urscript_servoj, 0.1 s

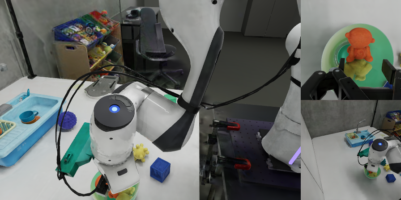R joints 19 34 4 -121 -51 151 -105, 536 189 123, 22 -28 -94, -13 -96 25, 63. Camera 354 549 646, 15 -83 -54, -98 -17 0
servoj([0.3315, 0.5871, 0.0648, -2.1182, -0.8914, 2.6380, -1.8366])
rq_move(71)

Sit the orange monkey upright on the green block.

servoj([0.3346, 0.6121, 0.0516, -2.1057, -0.9045, 2.6547, -1.8265])
rq_move(70)
